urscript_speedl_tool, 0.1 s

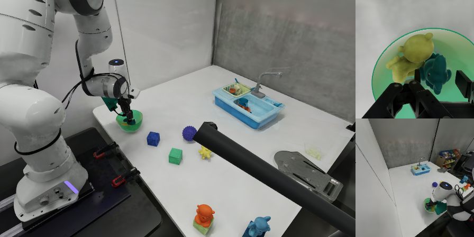R -290 677 846, -4 100 8, -56 -9 83, 56. Camera 752, 0 63 78, 100 0 0

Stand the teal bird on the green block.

speedl(in_tool([0.000, 0.000, 0.023, 0.00, 0.00, 0.00]), a=5)
rq_move(95)
